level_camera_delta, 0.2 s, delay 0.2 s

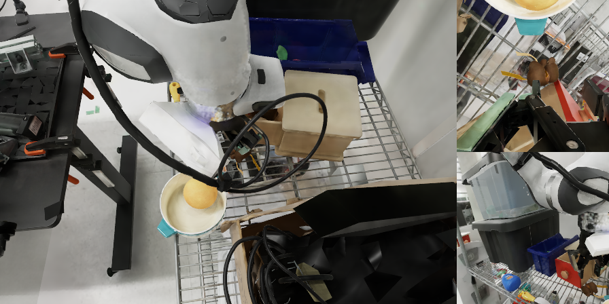R 1 484 281, 8 98 16, -74 -5 67, 51. Camera 584, 0 89 45, 100 0 0

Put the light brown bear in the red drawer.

R509513498500493498499
